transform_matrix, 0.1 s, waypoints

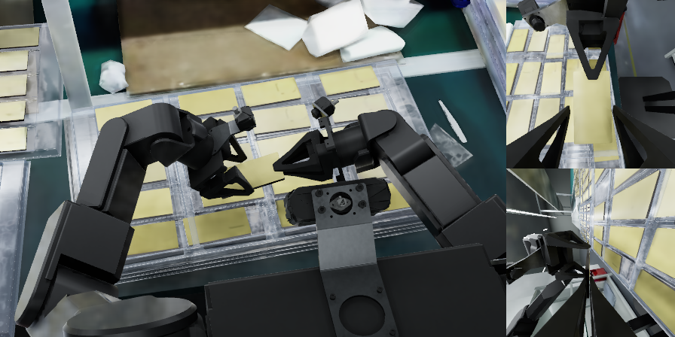R 473 -23 116, -1 97 -26, 0 -26 -97, 4. L 474 37 110, 1 -69 -73, -100 -1 1, 64. Camera -355 150 1170, 62 -10 -78, -16 -99 0
right matrix: 1.000 0.004 -0.008 0.473 0.009 -0.257 0.966 -0.023 0.002 -0.966 -0.257 0.116; gripper: 0.004
left matrix: 0.014 -1.000 0.006 0.474 -0.727 -0.015 -0.686 0.037 0.686 0.005 -0.727 0.110; gripper: 0.064

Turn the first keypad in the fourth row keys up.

right matrix: 1.000 0.001 -0.010 0.473 0.010 -0.246 0.969 -0.020 -0.001 -0.969 -0.246 0.116; gripper: 0.000
left matrix: 0.013 -1.000 0.013 0.474 -0.723 -0.018 -0.691 0.036 0.691 0.000 -0.723 0.111; gripper: 0.096
